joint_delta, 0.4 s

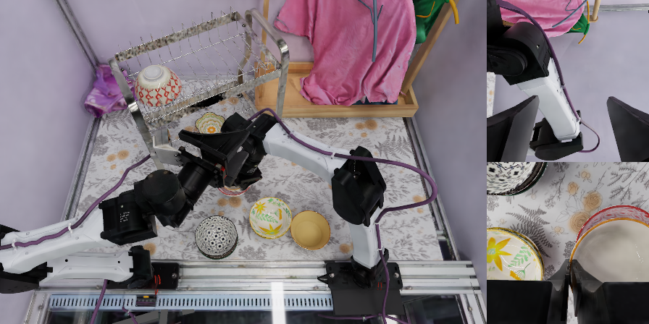R joints 49 115 98 -65 -27 -67, 227 29 115, -25 39 -89, 87 48 -4, 3. L joints -76 53 59 -7 -44 -90, 166 27 428, 86 -51 2, -3 -1 100, 77. Camera -181 12 965, 50 1 -87, 0 -100 -1

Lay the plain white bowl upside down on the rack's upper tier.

R486313452554610804497 L500500500500500500501
